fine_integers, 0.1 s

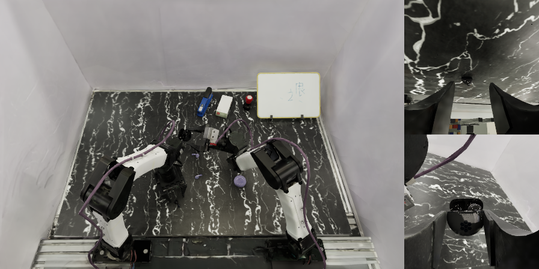R 402 80 139, 19 97 18, 87 -25 43, 50. L 197 127 26, -18 -10 -98, 38 -92 2, 47. Camera -123 31 975, 53 -1 -84, -1 -100 0
40181,7973,13914,-10160,-13151,-17849,4950,19666,12651,2561,30078,5959,-2960,4716

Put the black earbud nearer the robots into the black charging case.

40192,7970,13918,-10165,-13147,-17854,3827,18918,13123,1310,30254,6051,-3352,4810
